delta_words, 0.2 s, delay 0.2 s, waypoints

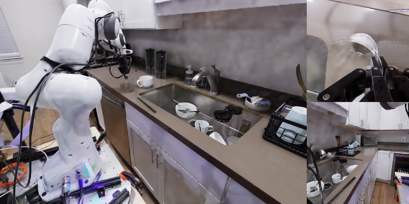R -222 355 1121, 12 99 -11, -74 17 66, 7. Camera 458, -1 46 89, 100 2 0

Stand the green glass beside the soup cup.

R left 5 down 3 away 7 tipnear 1 tipright 1 close 7
